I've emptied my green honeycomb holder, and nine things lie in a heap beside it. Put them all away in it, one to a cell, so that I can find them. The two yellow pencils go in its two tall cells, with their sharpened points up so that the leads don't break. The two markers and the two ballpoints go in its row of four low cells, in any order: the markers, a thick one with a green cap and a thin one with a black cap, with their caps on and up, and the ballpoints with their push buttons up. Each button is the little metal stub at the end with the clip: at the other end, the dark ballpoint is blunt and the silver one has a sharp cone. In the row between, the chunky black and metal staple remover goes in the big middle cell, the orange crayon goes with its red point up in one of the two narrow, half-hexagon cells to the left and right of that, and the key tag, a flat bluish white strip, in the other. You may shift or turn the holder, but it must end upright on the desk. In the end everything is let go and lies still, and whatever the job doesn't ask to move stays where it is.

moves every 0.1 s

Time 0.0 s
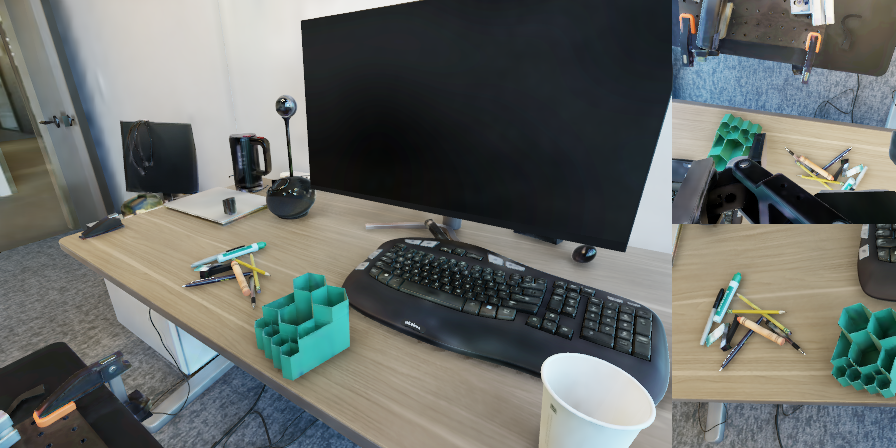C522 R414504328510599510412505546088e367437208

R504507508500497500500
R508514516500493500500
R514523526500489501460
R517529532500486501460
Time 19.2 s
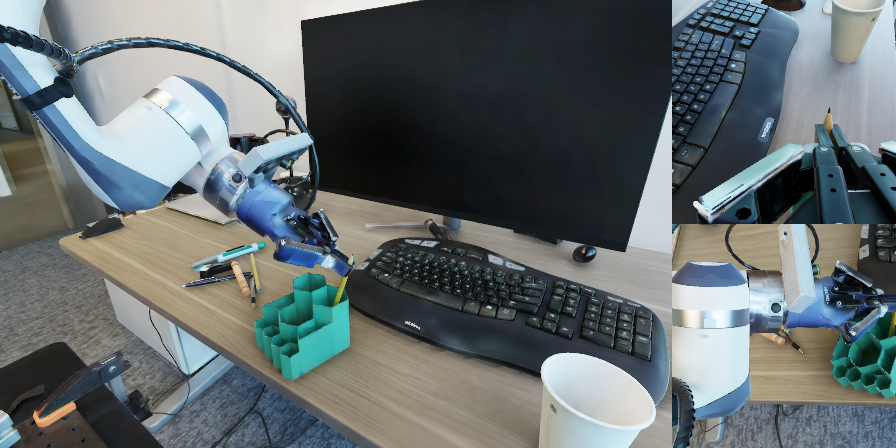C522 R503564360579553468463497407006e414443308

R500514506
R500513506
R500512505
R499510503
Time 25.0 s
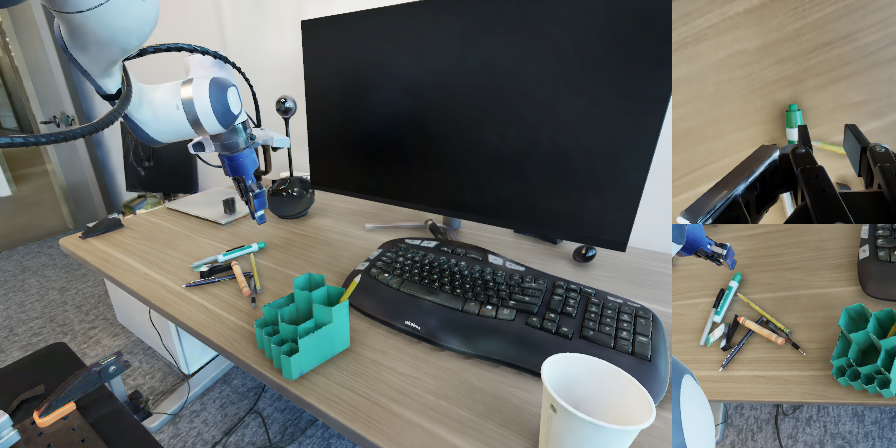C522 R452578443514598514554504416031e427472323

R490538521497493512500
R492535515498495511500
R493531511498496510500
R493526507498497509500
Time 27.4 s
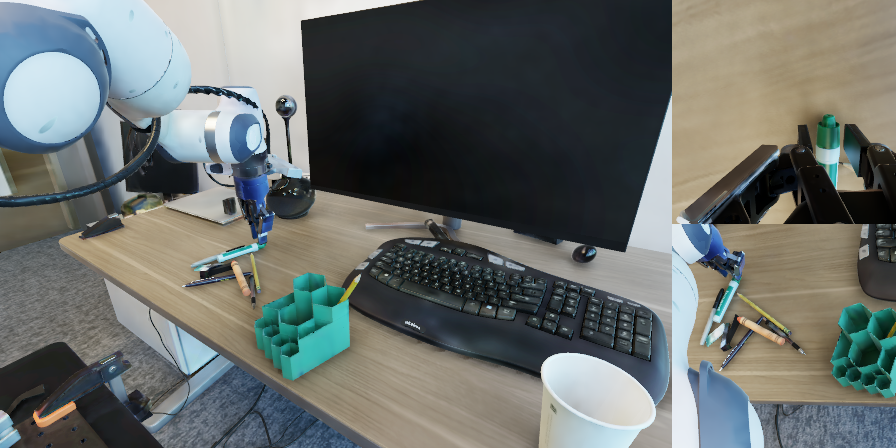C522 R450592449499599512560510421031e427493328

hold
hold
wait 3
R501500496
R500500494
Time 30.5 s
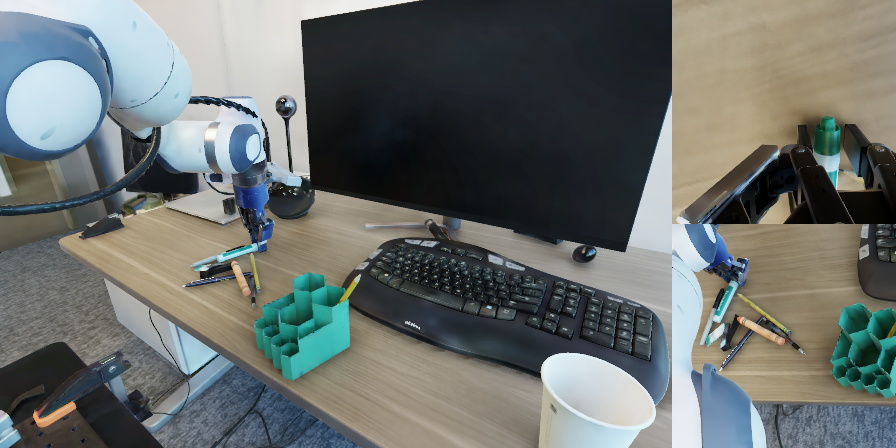C522 R449597448499599512561510421031e427495328

hold
hold
R500500500500501500470
R500500500500501500470
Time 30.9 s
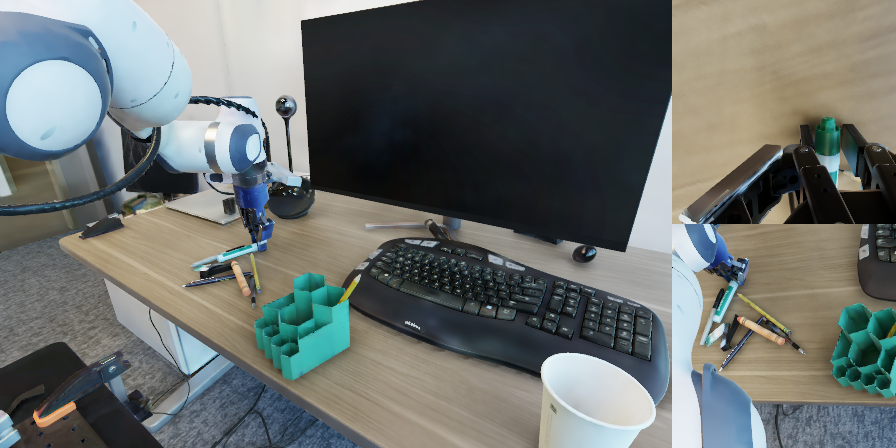C522 R450597448499599512560510421023e427495328

R500500500500501500473
R500500499500500500482
R500500499500500500482
R500500499500500500482
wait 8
R500494499
R500488499
R501478496499501498490
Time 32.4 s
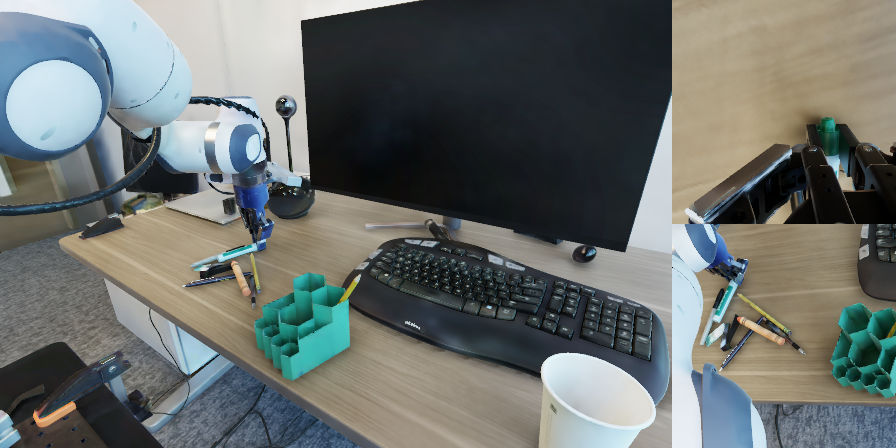C522 R450597448499599513560510420018e427494328

R502468493499502497490
R505460483498506492490
R508456473497509488490
R511457461495512484490
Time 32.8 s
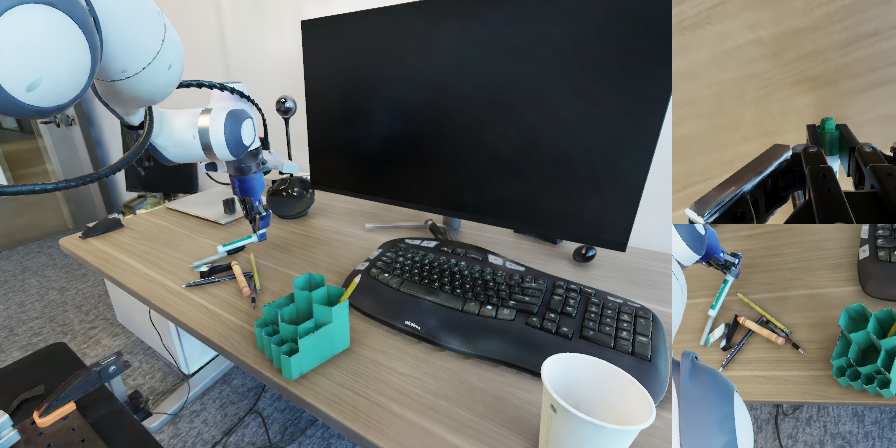C522 R451589446507599513555507417018e427485326

R512458452494514481490
R512459447494516479490
R511459445495516478490
R511458444495517478490
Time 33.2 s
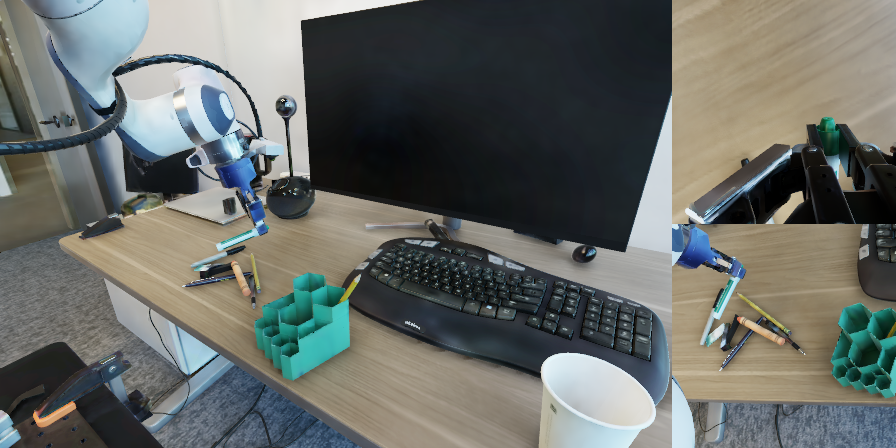C522 R456580435528596505542493409018e422469323

R512457445495517478490
R512457445495517478490
R512457444495518477490
R512459444495518477490
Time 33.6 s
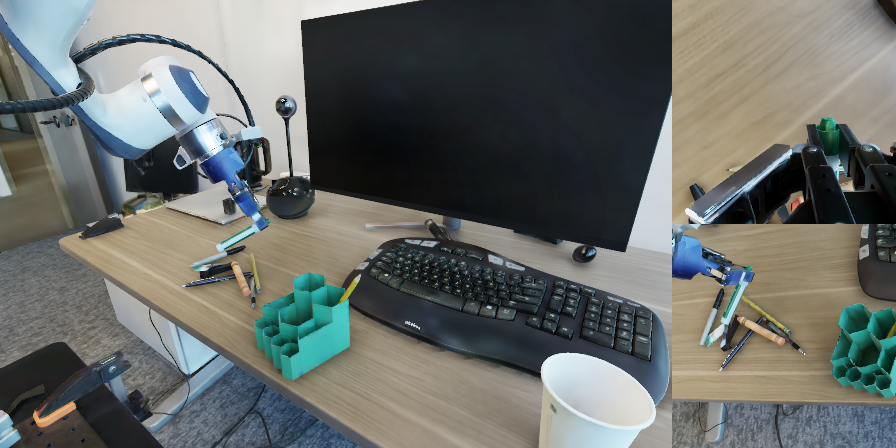C522 R460572422548587496523483404018e414458320

R512461445495518477490
R507469459496513484490
R508472459496513484490
R510473457496514483490
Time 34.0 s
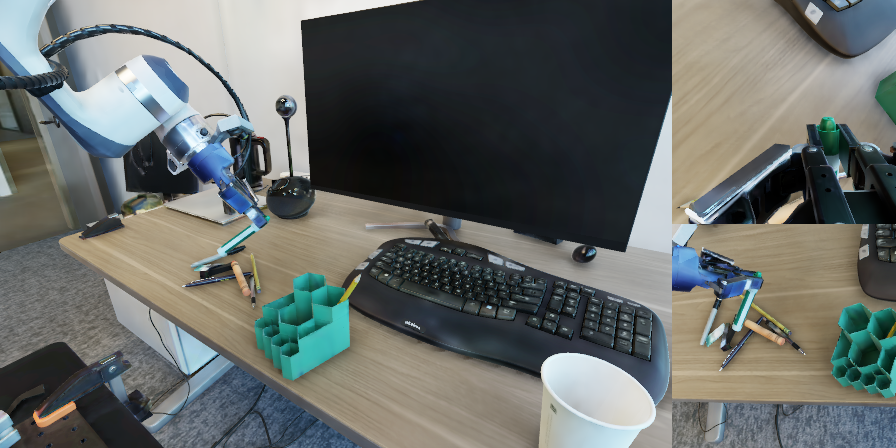C522 R463566410561578485505477403018e409453318

R508477465496511486490
R508477463496511484490
R509475459496513482490
R507477466497510485490
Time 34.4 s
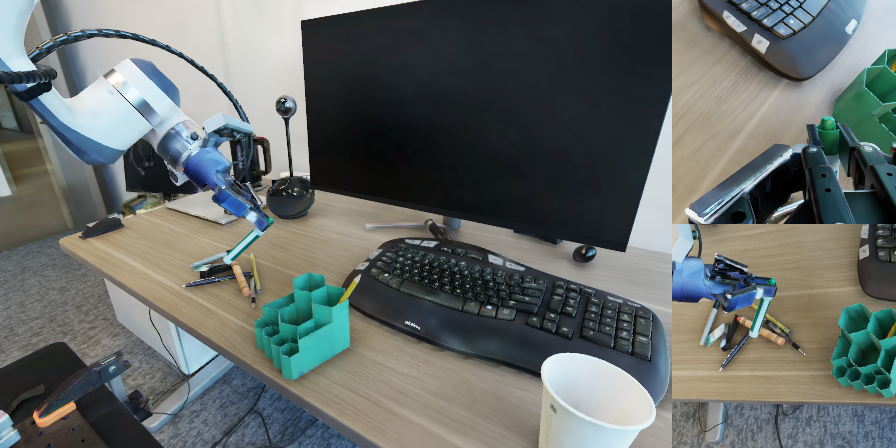C522 R467563399570567475490474404018e405451318

R506477464497511484490
R508475460497513483490
R506476467497511486490
R506476465497511484490
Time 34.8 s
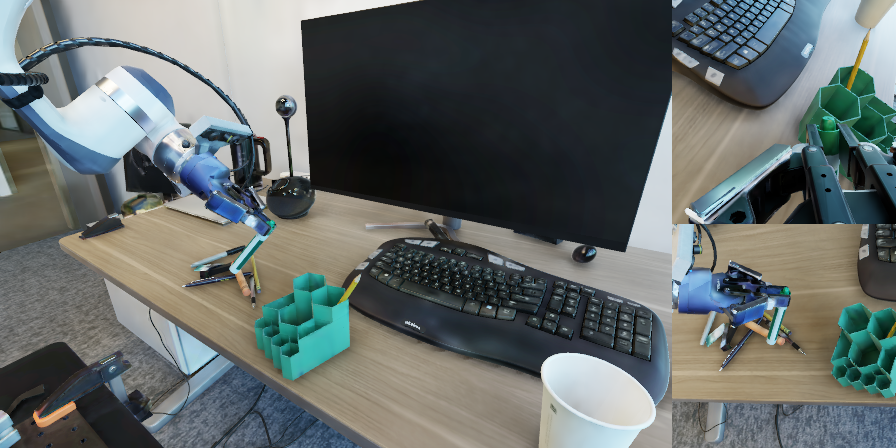C522 R470560389575556465475475406018e403451318

R507475462496513482490
R505477469497510485490
R506478467497511484490
R508478464496513482490
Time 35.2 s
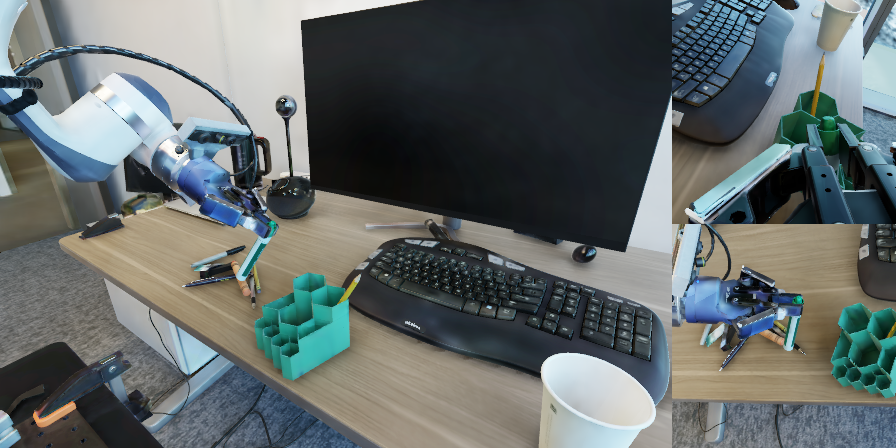C522 R473556379578544455461477411018e401451318

R506481471497510485490
R507482469496511484490
R507482466496513482490
R505483473496511485490
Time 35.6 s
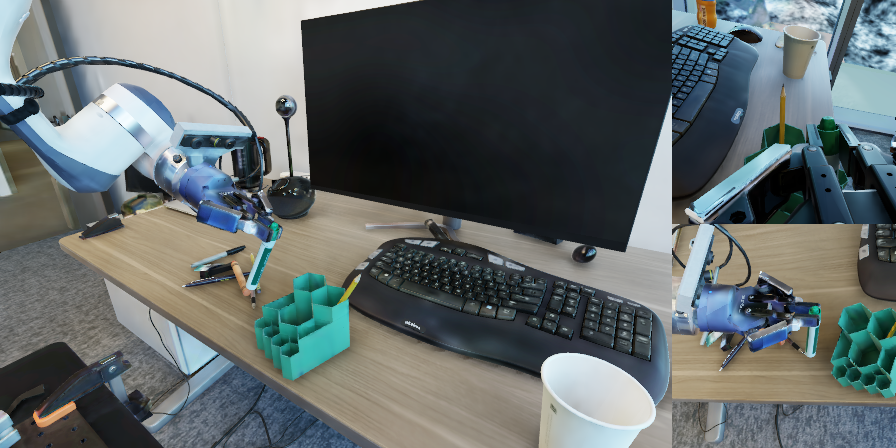C522 R476553368577532445448482416018e400452319

R505485470496512483490
R506486466496513482490
R503488474496511485490
R503492473496511485490
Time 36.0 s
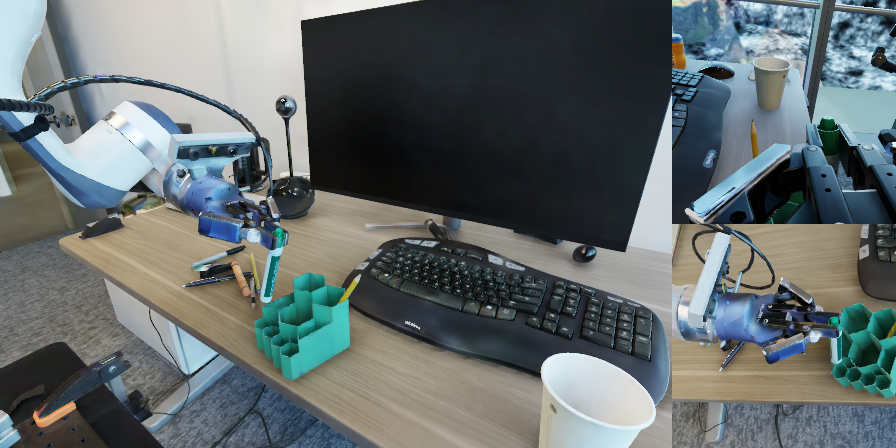C522 R480551359575519437438488423018e400456321

R501494473496512485490
R500494475497512486490
R499498478497512487490
R497500483498511489490
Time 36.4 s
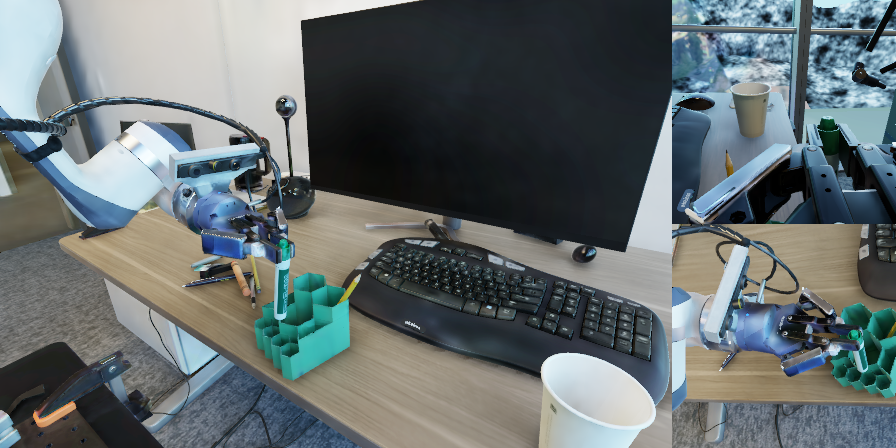C522 R483552350571507430430495428018e400460324

R495501488498510491490
R494501493498509492490
R493500496498509494490
R492501499499508494490
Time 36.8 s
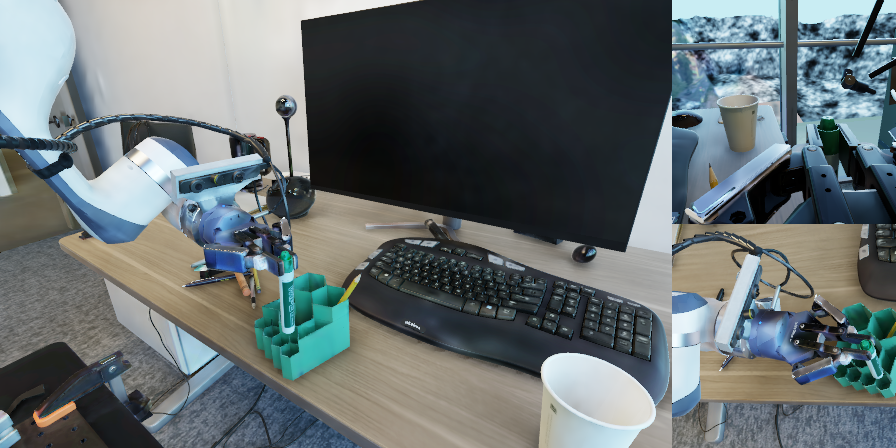C522 R484553346568501427427499432018e401464326

R492502500499508495490
R492504501499507495490
R492504501499507496490
R492502502499506497490
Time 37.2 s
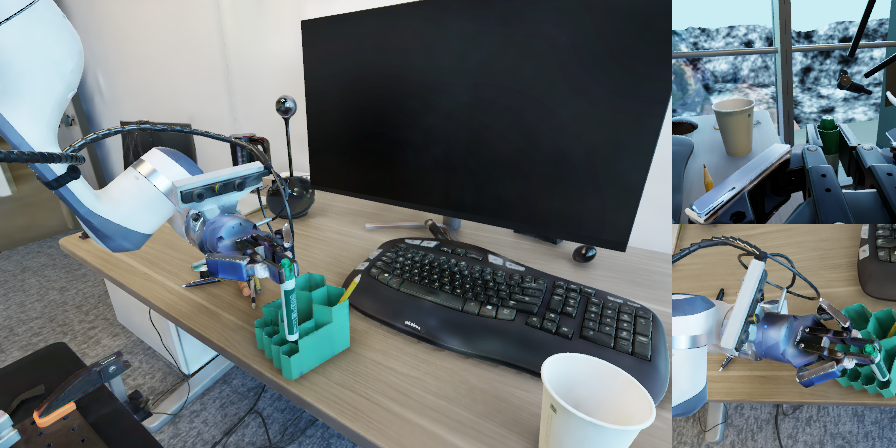C522 R484555345567499425425502433018e401467327

R492500503500506498490
R491497503500506499490
R491497504500505499490
R491497503500505499490
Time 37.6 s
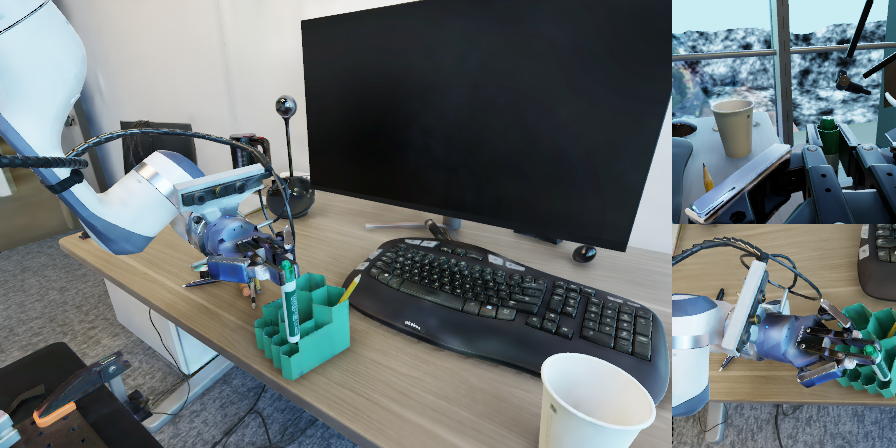C522 R484556345566498425425502434018e401469328

R491497503500505499490
R493498503500504500490
R495499503
R497499502
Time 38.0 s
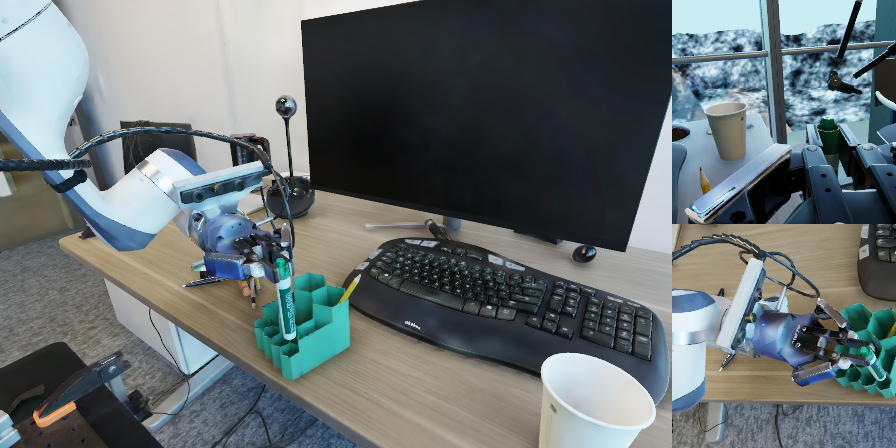C522 R482555346563497422422504437018e401470328

R498500501
hold
hold
hold
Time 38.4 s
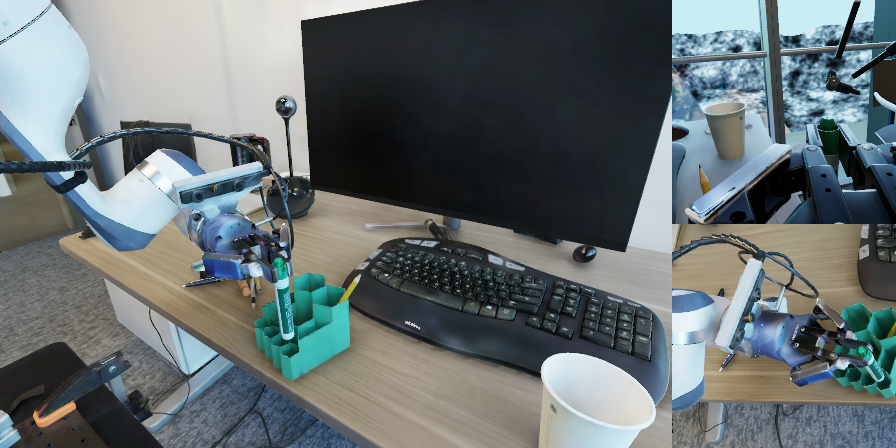C522 R482555346563497422422503437018e401470329

hold
hold
R502497498
R503496497
R503496497
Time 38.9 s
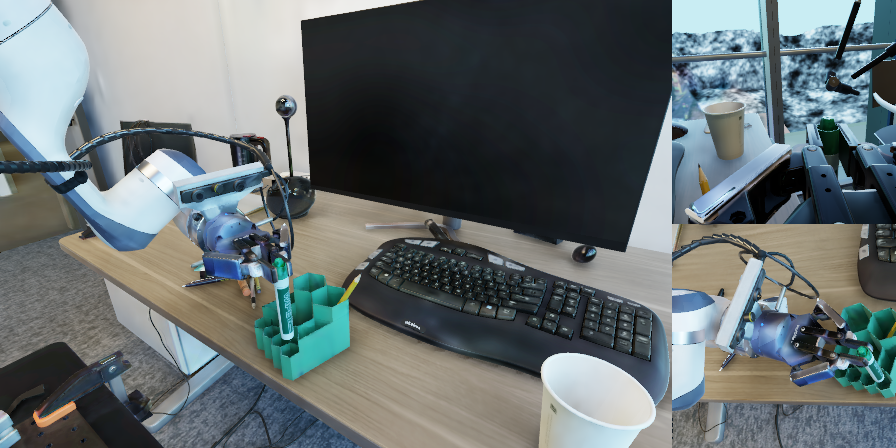C522 R482555346562497422422502437018e401470329

R503496497
R502496498
R502496498
R501497498
R501499499
R501501499
R501504499
R501506499
R501508499
R501510499
R501512500
R501514500
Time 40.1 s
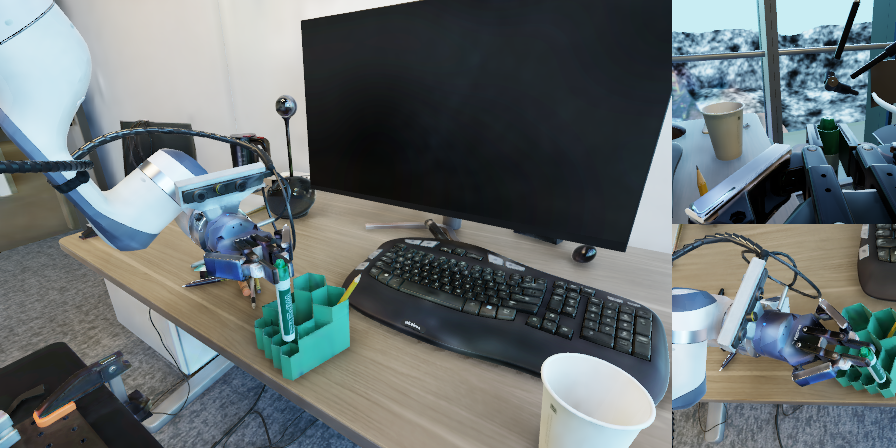C522 R482556345562497422422502438018e401470329

R501516501
R501517501
R501518502
R502519503
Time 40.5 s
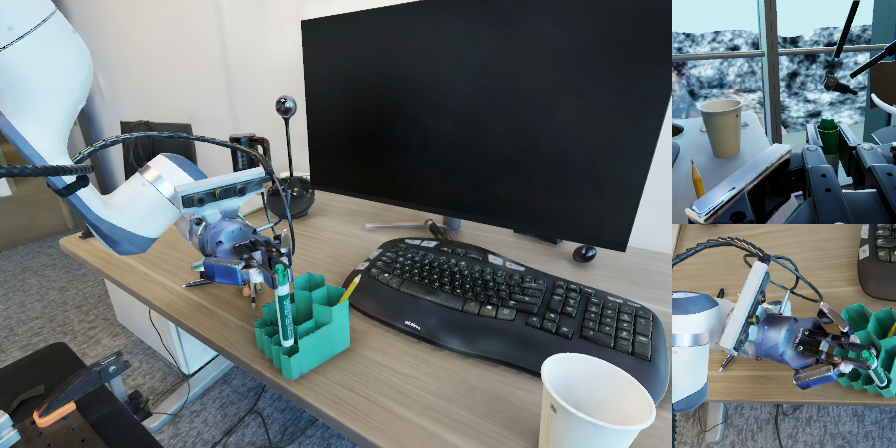C522 R482557345562497422422501438018e401471329

R502519504
R503521505
R503523506
R503524506
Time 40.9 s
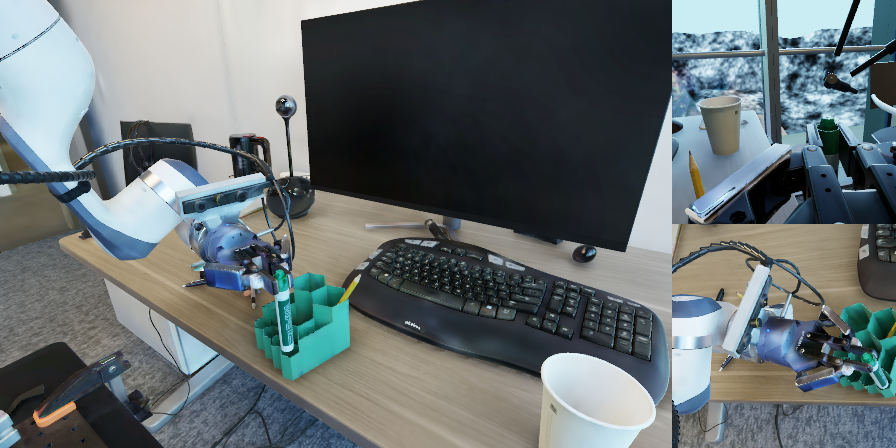C522 R482559345562496422422500438018e402473330

R502525505
R502524505503500499490
R502524505503500498490
R502525504503500498490
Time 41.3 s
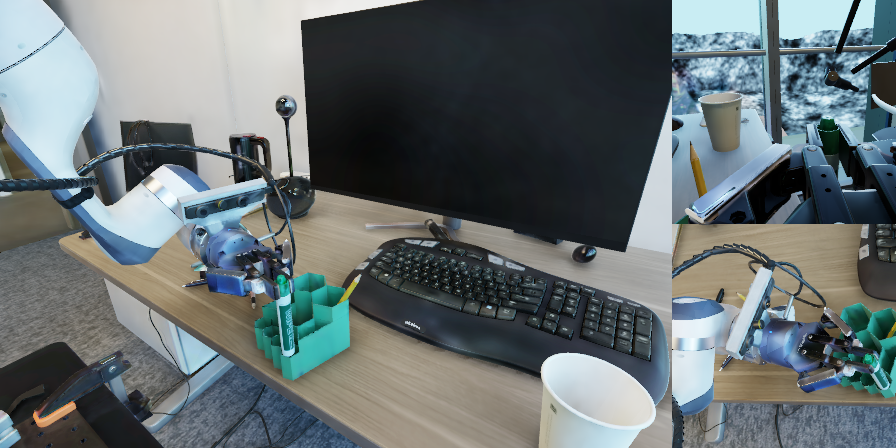C522 R482561345562496422422500438018e402475330

R501525503503500499490
R500525502503500499490
R500525502503500499490
R500525502503500499490
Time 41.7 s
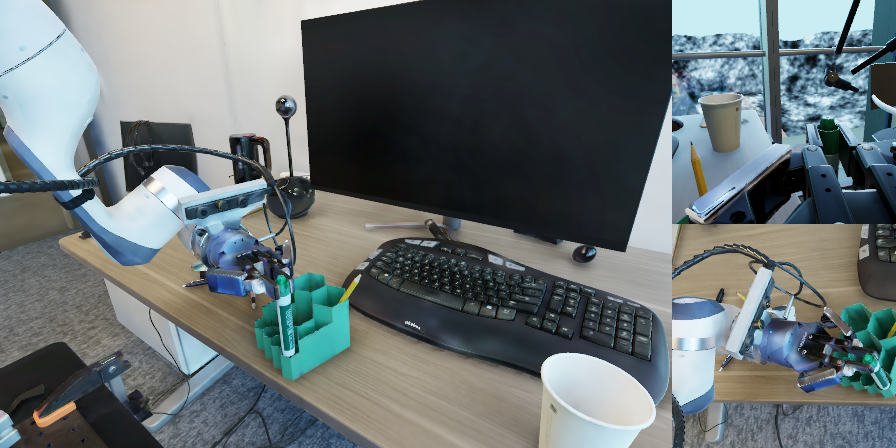C522 R482561345562495422422500438018e402475330

R500525502504500499514
R500524502504500499508
R500524502504500499508
R501522502503500499500
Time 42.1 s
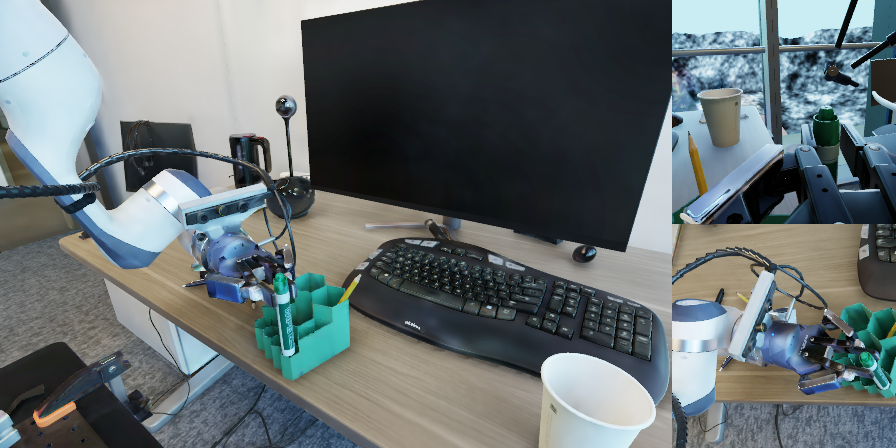C522 R482564345562496422422501438026e402477331

R501515502
R501508502
R500502502
R500498501
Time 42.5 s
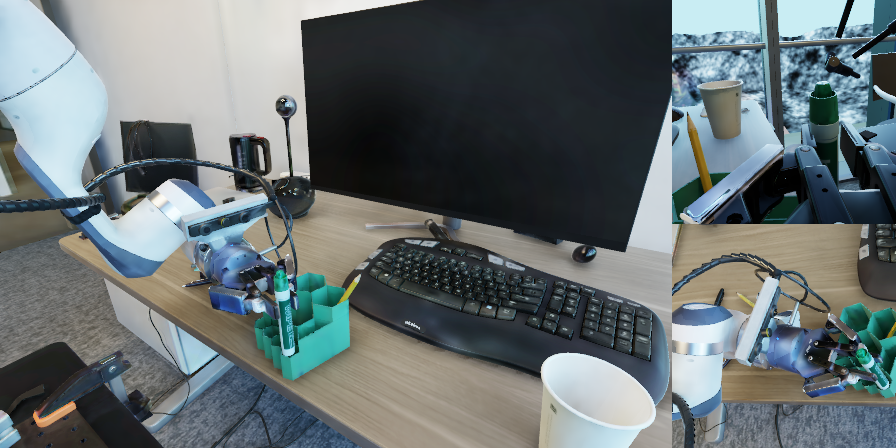C522 R482568346562497422422503438026e402480332

R500496500
R500496499
R500497498
R499497498
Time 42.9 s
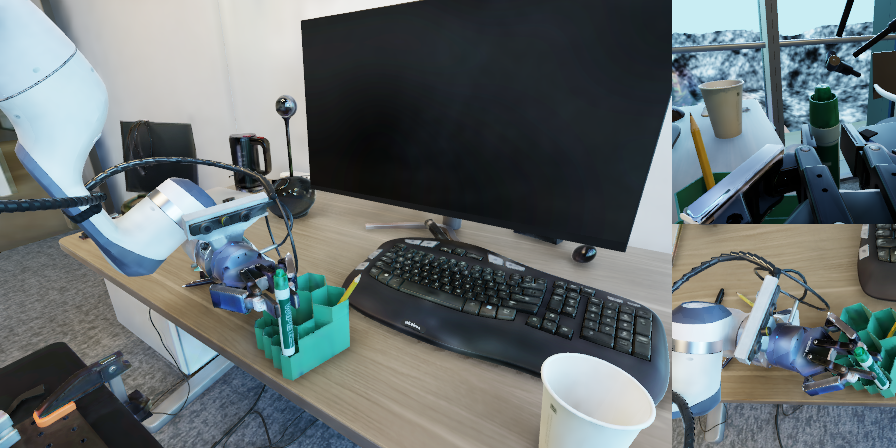C522 R482568346562497422422503438026e403480332

R499497498
R499497498
R499497498
R499497498
R499497498
R499497498
R499498498
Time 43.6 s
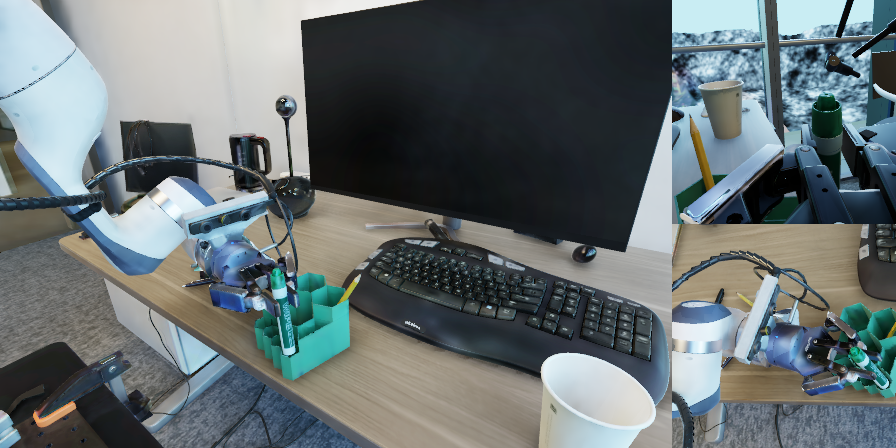C522 R482567346562497422422503438026e403480331

R499498499
R500499499
hold
hold
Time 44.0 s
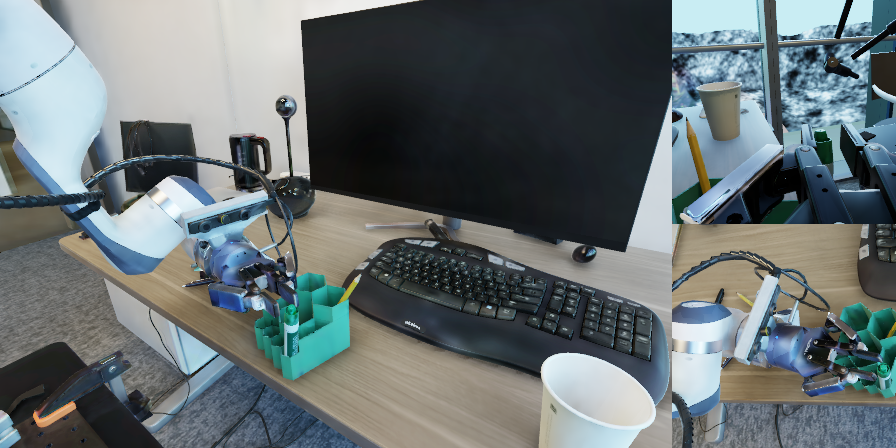C522 R482567345562497422422503438026e402479331

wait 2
R496500506
R493499511
R486497520500499501500
R481495527
R478492534500497505500
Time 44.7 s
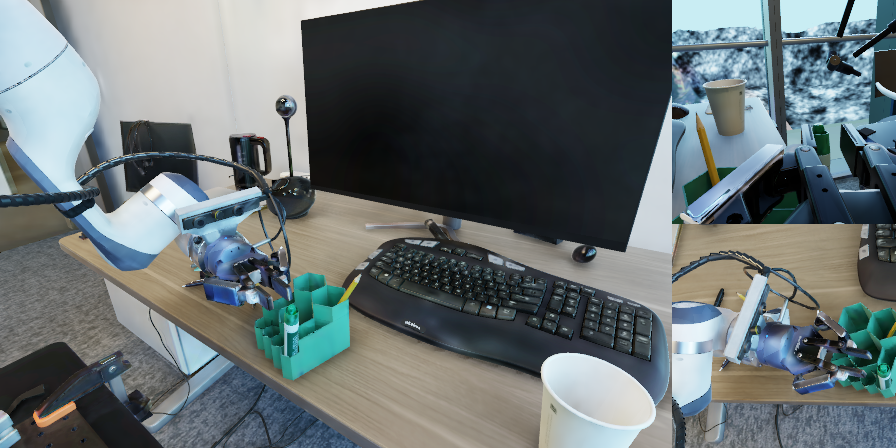C522 R479566350564499423423503436026e401479331

R477489537499495507500
R479486539499492512500
R481482540499489516500
R485484542500486519500
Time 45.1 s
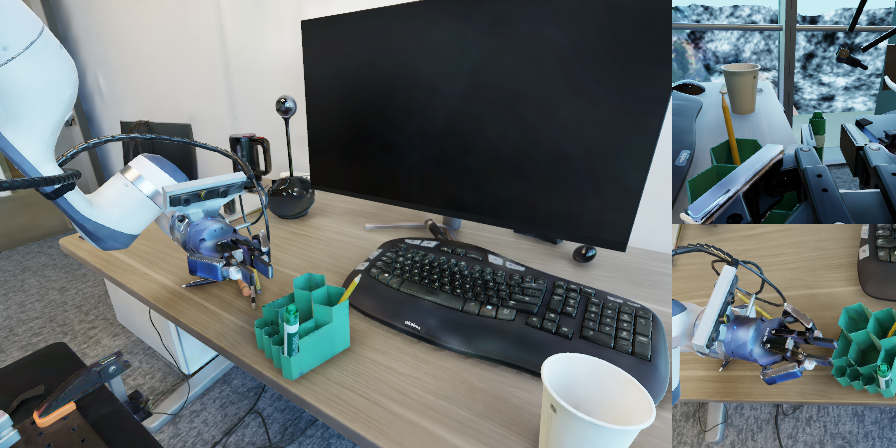C522 R471563360569507428428494431026e397475330

R488488544500483521500
R489495543500482522500
R489500542500481522500
R489505542499481522500
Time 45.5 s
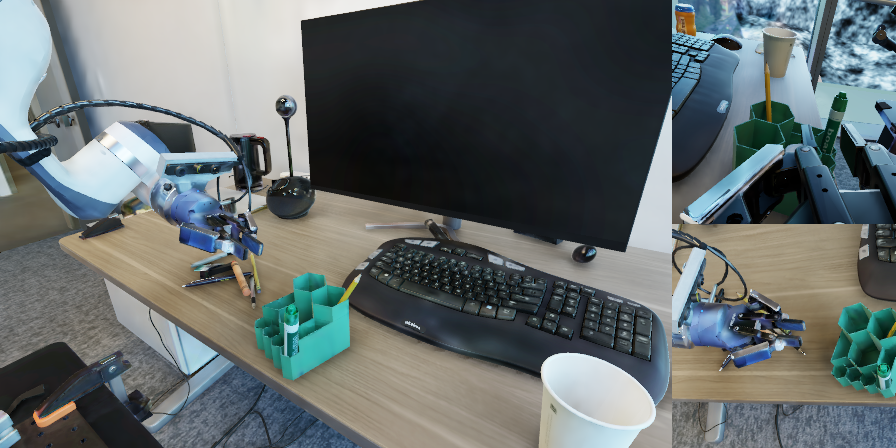C522 R467562372575522438440483421026e396467328

R489507542499481522500
R489509542499481522506
R490509542500481522506
R490509543500481522500
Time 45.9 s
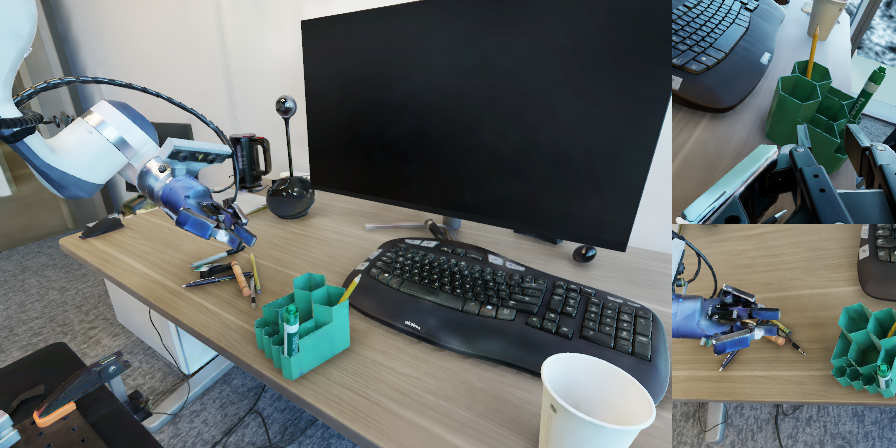C522 R460564386578543453463472412032e397461325

R490508543500480521500
R489508543500480521492
R488509543500480521492
R488509543499481521494
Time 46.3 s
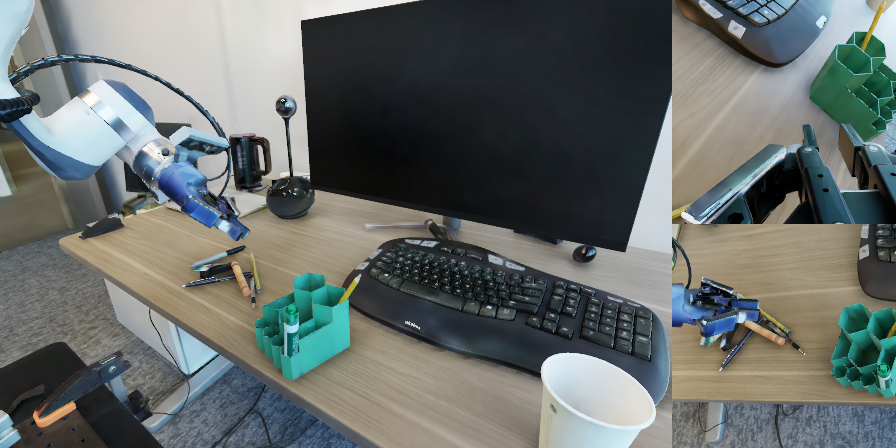C522 R455566399573560468486468406024e401457322

R487510543499481521500
R487511543499482522500
R486512544500482523500
R485515545500483523500
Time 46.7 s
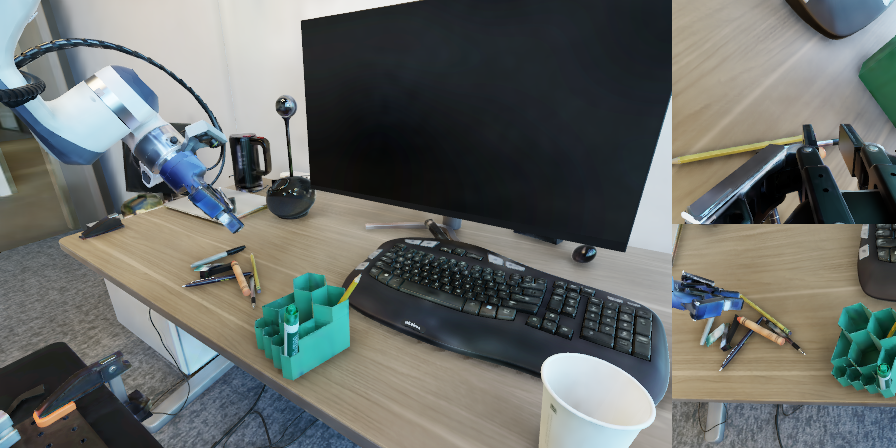C522 R450568411564575481510468406024e405456321

R486517545500483523500
R486520545500483523500
R486525547500482523500
R486531548500482523500
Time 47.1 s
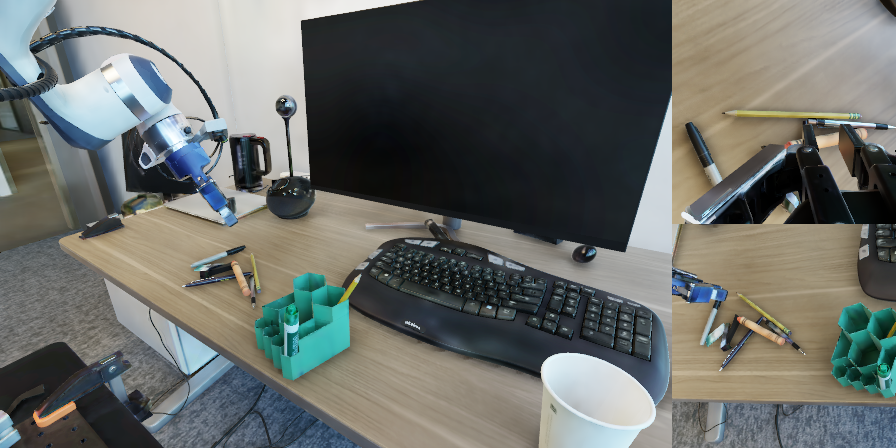C522 R444570422548587492533474409024e410458321

R487534549500482523500
R487536549500483523500
R487536550500483523500
R489538548500483523500
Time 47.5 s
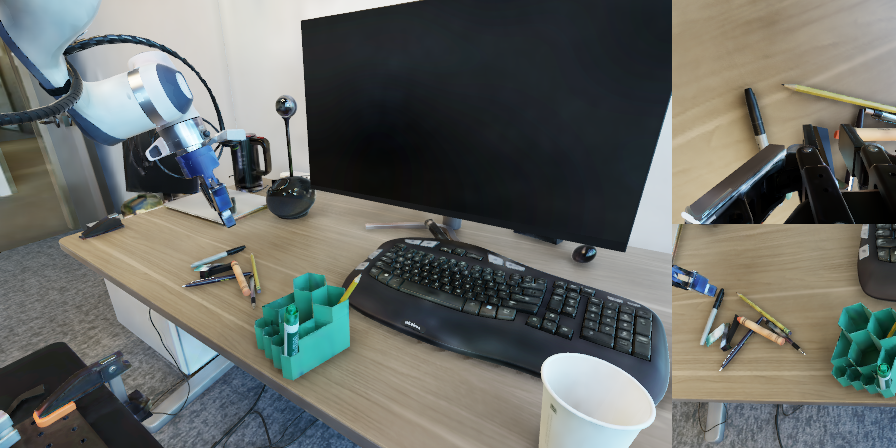C522 R438575434528596498553483417024e416466324

R491539544501485521500
R496535534501489516500
R499536524500491513500
R500534517500493510500
